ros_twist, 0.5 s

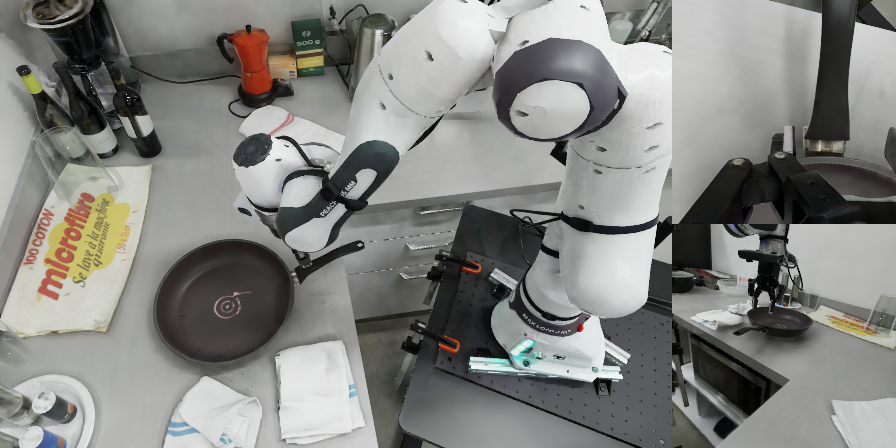R 493 37 133, -13 -12 -98, -69 73 0, 60. Camera 220 507 976, 22 -55 -81, -93 -38 0

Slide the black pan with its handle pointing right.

twist: {linear: {x: -0.018, y: -0.016, z: -0.070}, angular: {x: 0.00, y: 0.00, z: 0.00}}
gripper: {position: 0.060}
